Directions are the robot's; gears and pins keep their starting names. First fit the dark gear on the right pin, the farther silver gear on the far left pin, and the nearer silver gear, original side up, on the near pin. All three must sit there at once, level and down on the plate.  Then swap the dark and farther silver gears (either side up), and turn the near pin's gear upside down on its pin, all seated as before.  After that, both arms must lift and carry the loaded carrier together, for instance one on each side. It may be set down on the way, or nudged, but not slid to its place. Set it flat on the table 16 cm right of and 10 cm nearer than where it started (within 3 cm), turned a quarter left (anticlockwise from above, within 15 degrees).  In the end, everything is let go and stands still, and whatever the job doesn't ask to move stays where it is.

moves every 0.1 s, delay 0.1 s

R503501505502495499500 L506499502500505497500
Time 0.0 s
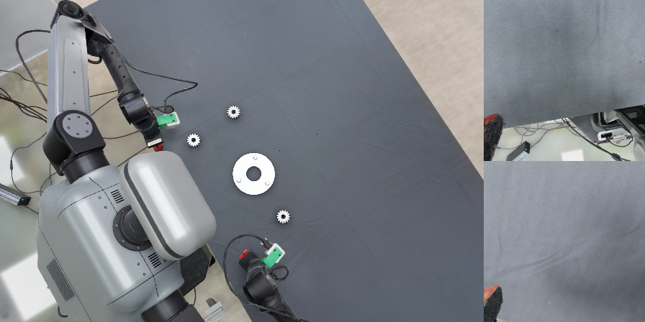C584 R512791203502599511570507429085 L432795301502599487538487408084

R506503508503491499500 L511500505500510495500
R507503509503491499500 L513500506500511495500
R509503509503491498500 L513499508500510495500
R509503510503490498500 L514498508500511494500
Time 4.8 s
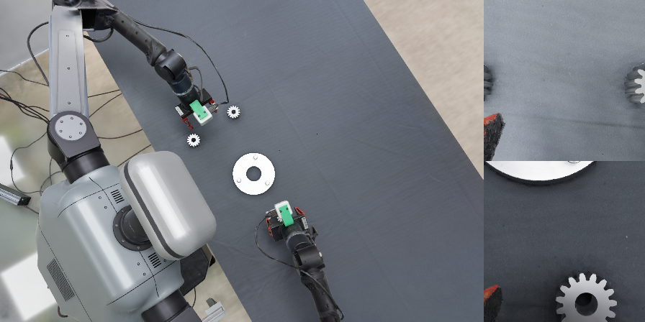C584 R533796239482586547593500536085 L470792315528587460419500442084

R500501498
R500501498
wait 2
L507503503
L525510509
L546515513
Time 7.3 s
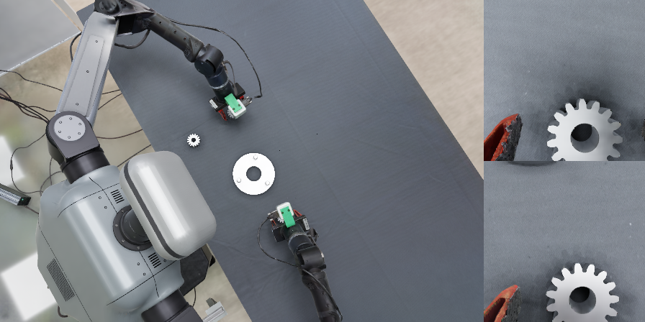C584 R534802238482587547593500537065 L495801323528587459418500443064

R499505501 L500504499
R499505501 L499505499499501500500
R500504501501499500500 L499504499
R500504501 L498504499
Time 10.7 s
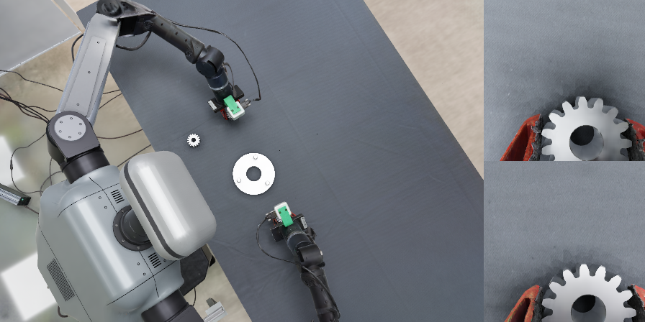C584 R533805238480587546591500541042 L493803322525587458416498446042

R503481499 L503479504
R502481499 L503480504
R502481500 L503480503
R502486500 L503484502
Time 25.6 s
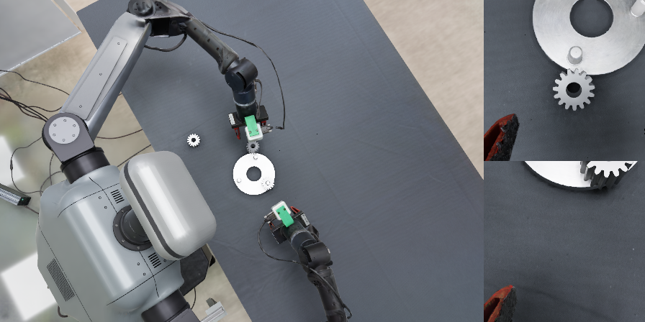C584 R531791238473587542585500553070 L507781301513587452403499474068

L499497505
L499499502
L499499502
L499499502
L499499502
hold
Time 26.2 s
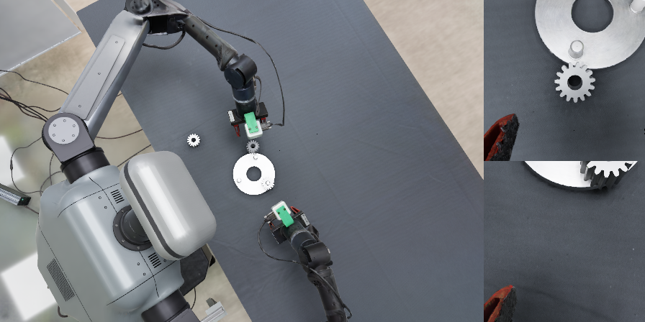C584 R531791238473587542585500553070 L507780303513587452404500473068

hold
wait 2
L502509494496500499500
L506531482486498499500
L507551474480495499500
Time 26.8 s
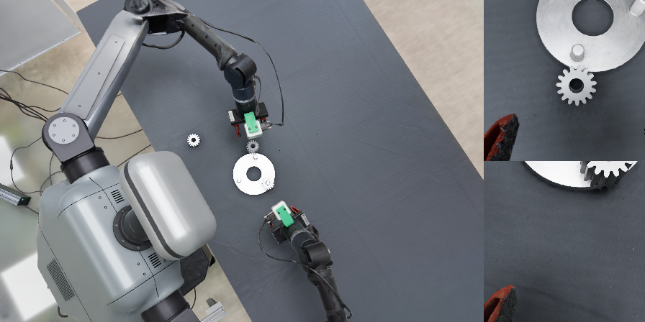C584 R531791238473587542585500553070 L508781302515584448403501474068

L502551476484494501500
L497529484492497502500
L498510492497500501500
L502501497
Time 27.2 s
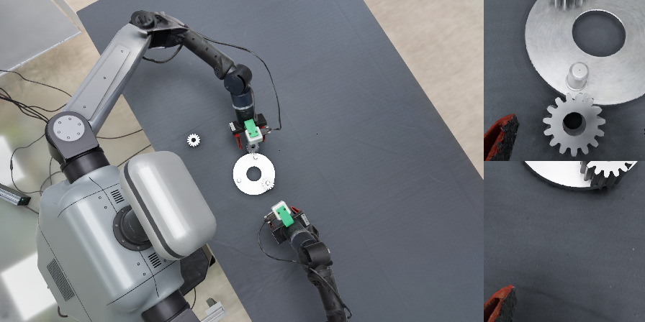C584 R531791238473587542585500553070 L509795295518574435405496469068

L502501498
L501501497
L501501497
L501500498
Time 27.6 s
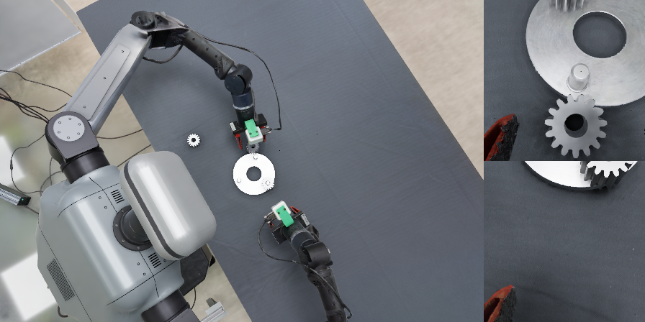C584 R531791238473587542585500553070 L509795295518574435405496469068

hold
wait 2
L502506499500499500495
L503511498500499500495
L501515496
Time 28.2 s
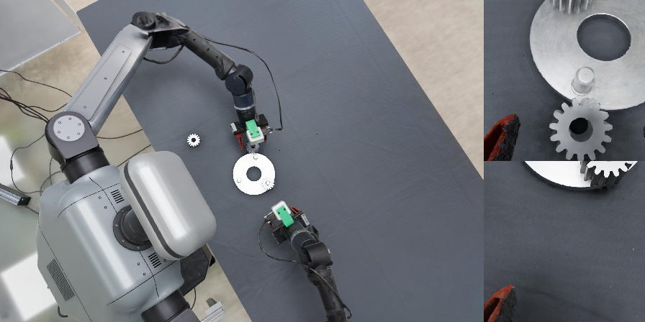C584 R531791238473587542585500553070 L510796295519573435405496468065

L499516495
L499516495
L499516495
L499512496
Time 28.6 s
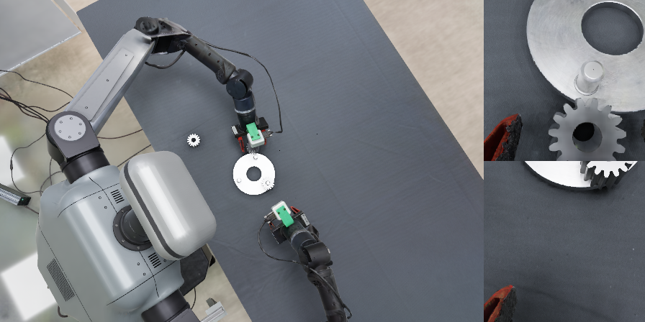C584 R531791238473587542585500553070 L510801294519573435405496468064

L499507497500500500487
L500502499500500500487
L499501499500500500494
hold
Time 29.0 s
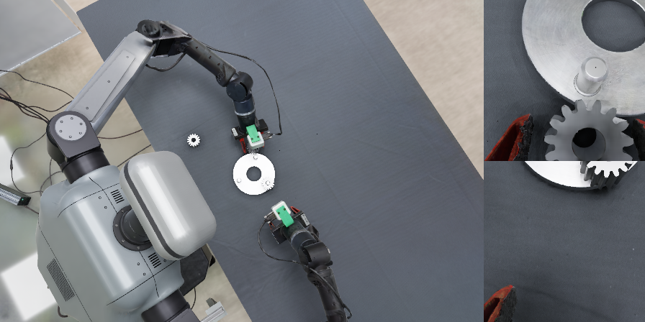C584 R531791238473587542585500553070 L510803293519573435405496468052

hold
hold
L500501500500500500460
L500500500500500500460
L500500500500500500460
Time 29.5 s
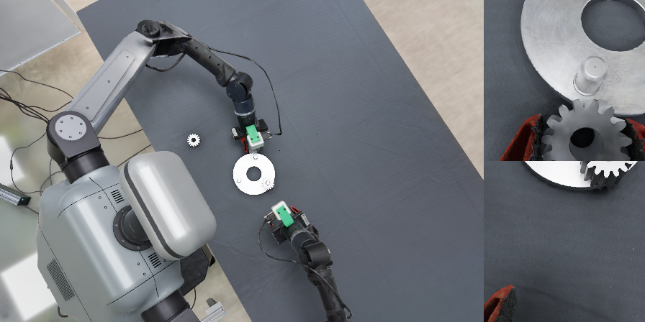C584 R531791238473587542585500553070 L510804293519573435405496468042

L500500500500500500460
L500500500500500500460
L500494500
L500488500
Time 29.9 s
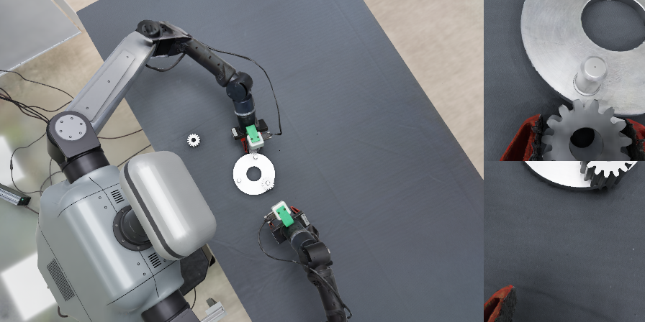C584 R531791238473587542585500553070 L510804293519573435405496468042

L500484501
L501481502
L503480504
L502480504
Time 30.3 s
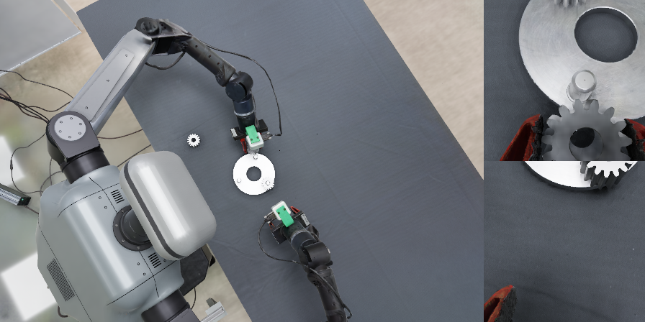C584 R531791238473587542585500553070 L510800292518574435405495469042

L502480503
L502480503
L502485502
L501491503
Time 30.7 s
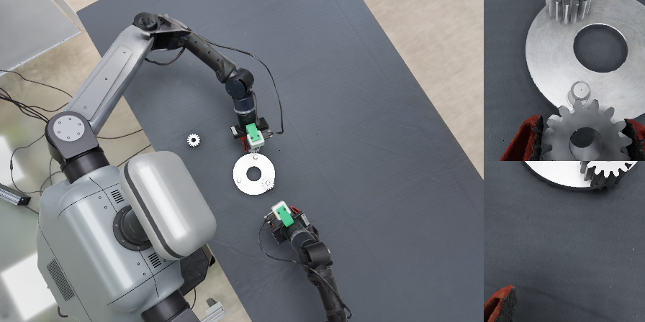C584 R531791238473587542585500553070 L510794292518574435405496468042

L501495502
L501496502
L501496502
L501496502
L501497502
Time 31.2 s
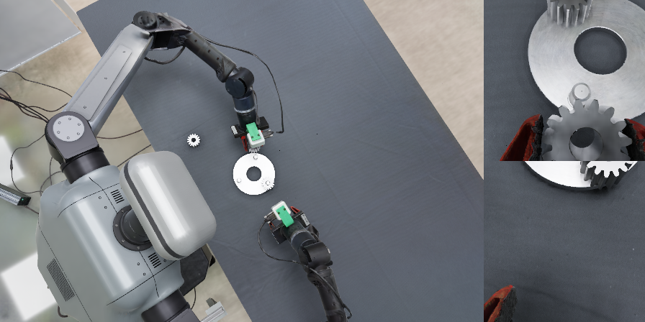C584 R531791238473587542585500553070 L510793292518574435405496468042

hold
hold
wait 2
L499500496502501501490
L499502489506503502490
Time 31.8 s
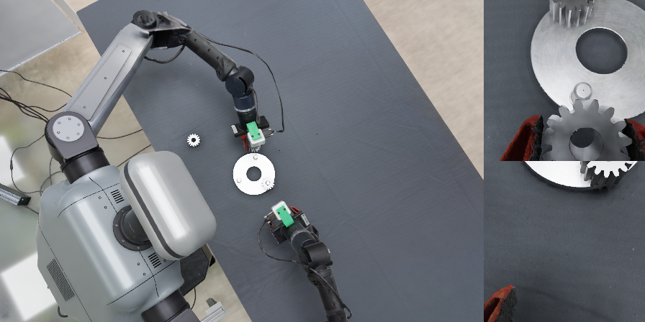C584 R531791238473587542585500553070 L510792293519574435405496468042

L501502481511506502490
L505500474514507501490
L509497475513505499490
L508496481508504498490
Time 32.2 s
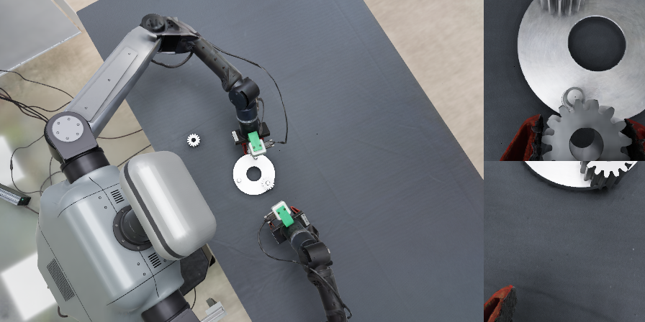C584 R531791238473587542585500553070 L510794290513583446405496470042

L504497489503503498490
L502499495
L502500498
L502500499
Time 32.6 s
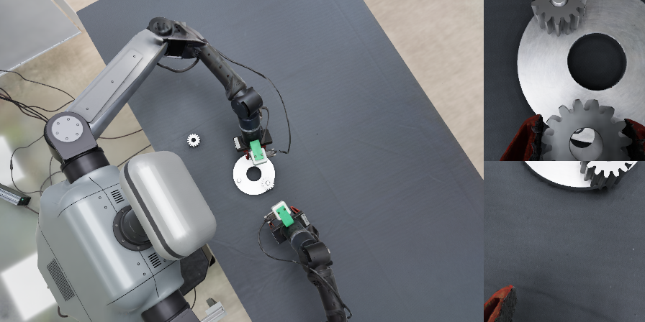C584 R531791238473587542585500553070 L511793285513587452404499473042

L502500499
L502501499
hold
hold
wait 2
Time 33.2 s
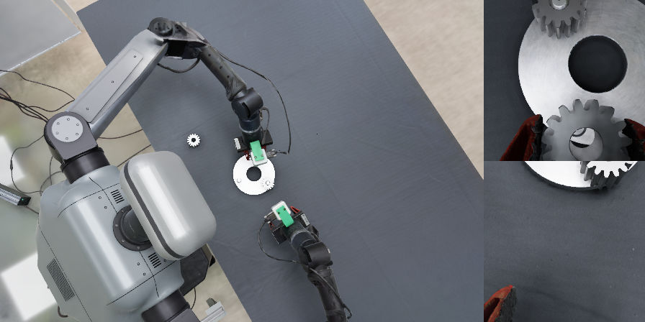C584 R531791238473587542585500553070 L511793285513587452404499473042

hold
L500502499
L500503499
L499504499
L500504499
L500504499
L500504499
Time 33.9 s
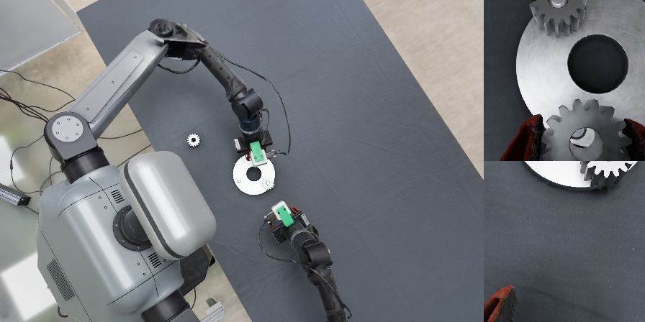C584 R531791238473587542585500553070 L511794285513587452404499473042

L500504499
L500504499
L500504498
L500502498
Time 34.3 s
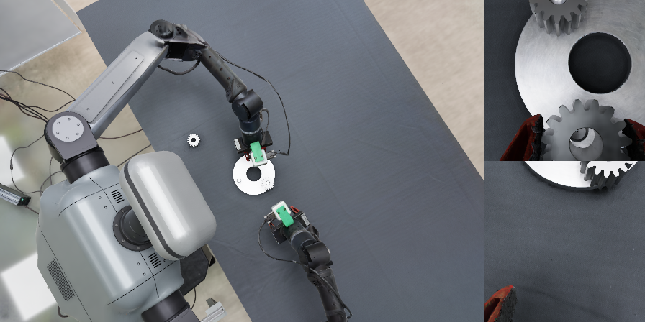C584 R531791238473587542585500553070 L512795284513587452404499473042

hold
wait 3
L500502501
L500503501
L499504501
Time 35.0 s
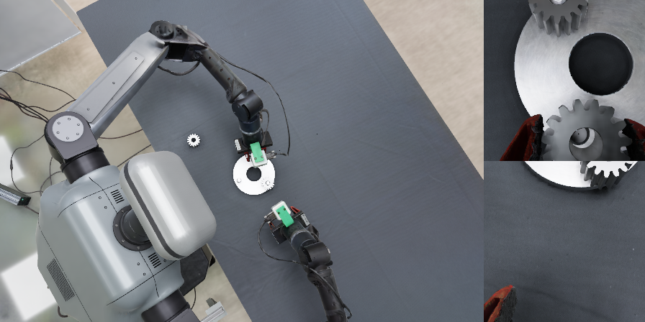C584 R531791238473587542585500553070 L512796284513587452404499474042

L500503500
L500503500
L500504499
L500503499
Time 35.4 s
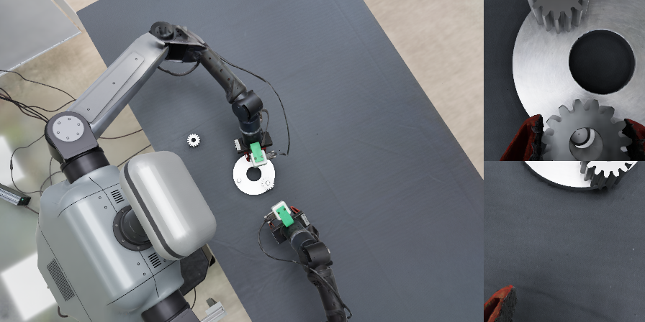C584 R531791238473587542585500553070 L512797284513587452404499473042

L499503499
L500503500
L501504500
L501503500
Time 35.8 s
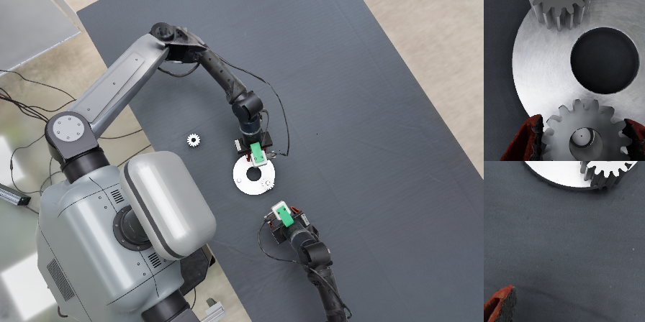C584 R531791238473587542585500553070 L512798285513587452404500474042

hold
hold
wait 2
L500506500
L500512500
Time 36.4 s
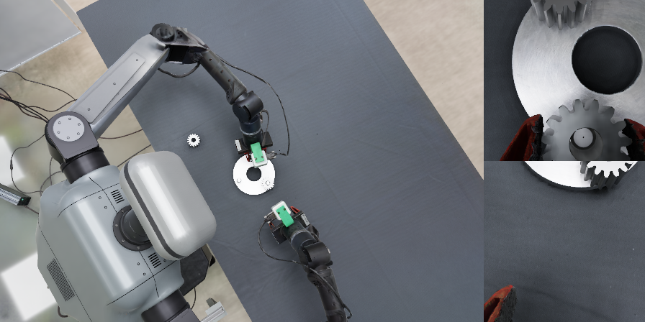C584 R531791238473587542585500553070 L512799284513587452404500474042

L499514499
L499510499
L499505499500500501528
L499502500500500501528
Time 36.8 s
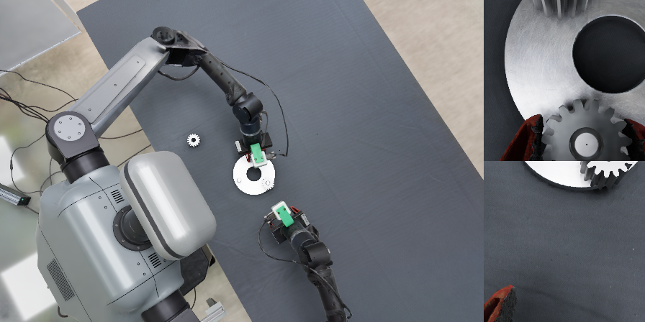C584 R531791238473587542585500553070 L512803284513587452404500473044

L499501500500500500523
L499501501501500500505
L498502501
L498502502
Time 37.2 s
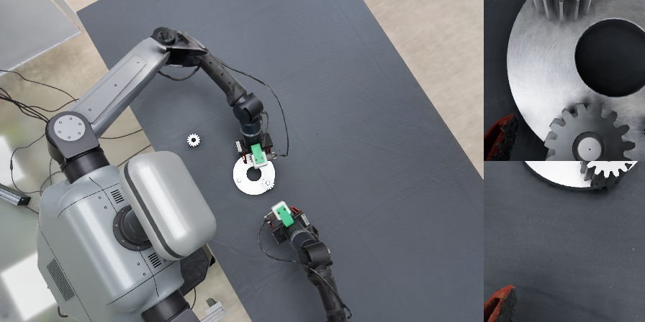C584 R531791238473587542585500553070 L513803284513586451404500474068

L499501501
L499495501
L499489501
L500484501
L501483502
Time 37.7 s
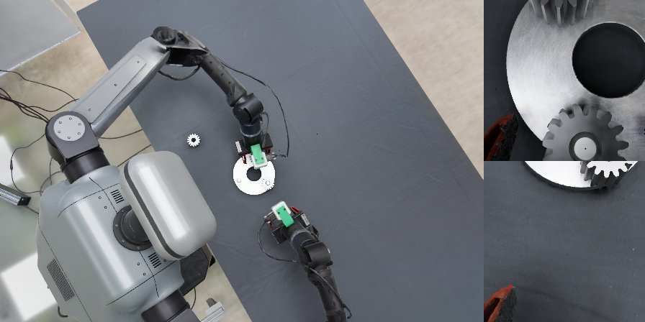C584 R531791238473587542585500553070 L512801284513587452404500474068

L501484503
L500484503
L500484503
L500490503
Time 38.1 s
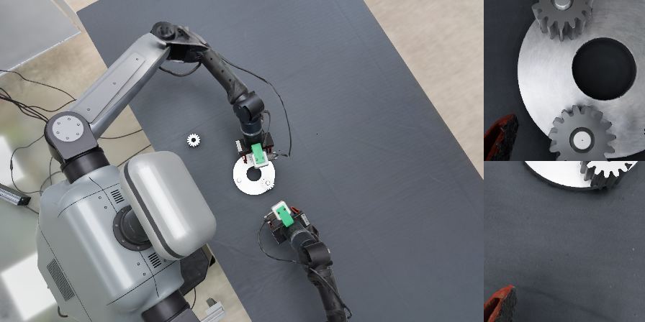C584 R531791238473587542585500553070 L513795283513587452403500474068

L500496503
L499499503
L499499502
hold
